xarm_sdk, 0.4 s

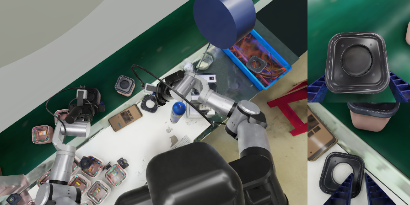R 456 -77 13, 25 48 -84, 88 -47 0, 28. L 531 232 18, 60 -22 -77, -34 -94 0, 102. Camera 138 25 1112, 25 -9 -96, -33 -95 0
right.set_servo_cartesian([455.8, -76.6, 12.8, -179.9, -32.8, 62.0])
right.set_gripper_position(229)
left.set_servo_cartesian([531.4, 232.1, 18.3, 179.8, -40.1, -19.8])
left.set_gripper_position(841)

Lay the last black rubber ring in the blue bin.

right.set_servo_cartesian([455.8, -75.0, 13.6, -180.0, -32.8, 62.0])
right.set_gripper_position(0)
left.set_servo_cartesian([491.0, 244.4, 67.1, 179.9, -39.8, -20.8])
left.set_gripper_position(844)
